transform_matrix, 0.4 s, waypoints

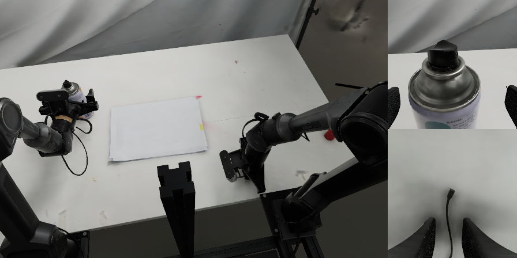R 134 -214 12, -2 -1 -100, 100 1 -2, 24. L 458 277 110, 97 -5 -24, -5 -100 -1, 100. Camera -124 1 717, 53 -10 -84, -18 -98 0
right matrix: -0.015 1.000 -0.018 0.134 1.000 0.014 -0.014 -0.214 -0.014 -0.018 -1.000 0.012; gripper: 0.024
left matrix: 0.237 -0.054 0.970 0.458 -0.025 -0.998 -0.049 0.277 0.971 -0.012 -0.238 0.110; gripper: 0.100

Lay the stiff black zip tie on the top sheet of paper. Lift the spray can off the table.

right matrix: 0.005 1.000 -0.019 0.135 1.000 -0.006 -0.009 -0.214 -0.009 -0.019 -1.000 0.009
left matrix: 0.296 -0.044 0.954 0.462 -0.021 -0.999 -0.039 0.281 0.955 -0.009 -0.297 0.096
